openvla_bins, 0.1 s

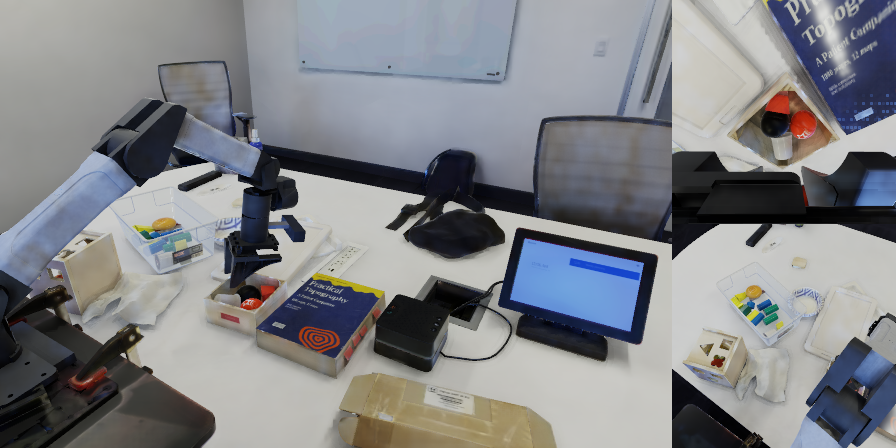R -227 111 923, -15 91 38, 40 40 -82, 57. Camera 615, 0 -90 -44

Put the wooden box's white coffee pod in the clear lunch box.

127 134 129 130 127 130 182
